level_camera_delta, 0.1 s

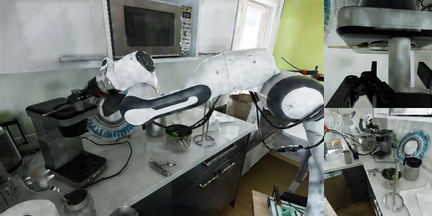R -330 187 581, -84 44 32, -35 0 -94, 65. Camera 574, 0 36 93, 100 0 0

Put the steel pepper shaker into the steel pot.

R500500500500500500460
